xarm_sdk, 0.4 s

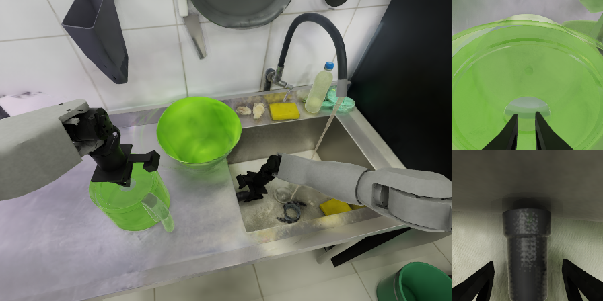R 584 -126 -210, -5 58 -81, 99 11 1, 62. L 512 238 140, -1 0 -100, -98 17 1, 16. Base. Head -12 52. Camera 172 47 652, 60 -13 -79, -20 -98 1
right.set_servo_cartesian([583.8, -125.7, -209.8, 179.3, -35.6, 96.5])
right.set_gripper_position(590)
left.set_servo_cartesian([512.5, 237.7, 140.1, 179.7, -0.2, -100.0])
left.set_gripper_position(149)
base.move(0.0, 0.0, 0.0)
head.move(-12.1, 52.0)

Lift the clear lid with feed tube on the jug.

right.set_servo_cartesian([583.9, -120.7, -219.2, 179.2, -35.5, 96.4])
right.set_gripper_position(600)
left.set_servo_cartesian([512.4, 237.5, 130.7, 179.8, -0.2, -100.0])
left.set_gripper_position(147)
